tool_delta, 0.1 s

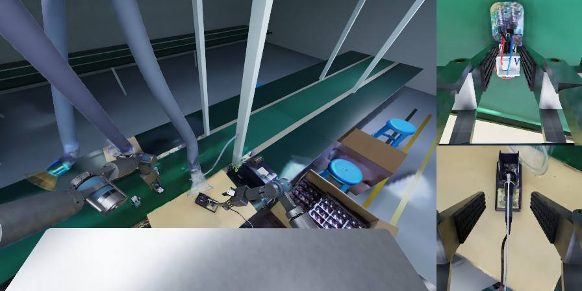R 23 827 322, -50 84 23, 41 0 91, 55. L -415 980 461, 1 100 1, 59 -1 81, 29. Base. Camera 1004, 0 75 66, 100 0 0

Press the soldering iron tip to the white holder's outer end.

R500500500500500500501 L499500504500500500497 B500500500
